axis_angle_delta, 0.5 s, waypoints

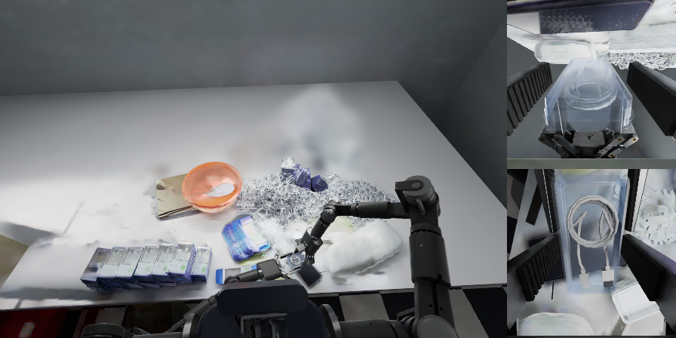R 408 -220 87, -8 22 -97, 95 33 0, 62. L 403 -204 67, 33 -92 -24, 94 34 -1, 74. Camera -88 20 1280, 67 -3 -74, -6 -100 -1

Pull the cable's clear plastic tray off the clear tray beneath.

right position: 0.0 0.0 0.0; gripper: 5.8
left position: 0.2 -0.3 -0.3; rotation: 0.48 -0.77 -0.43 0.5; gripper: 7.5
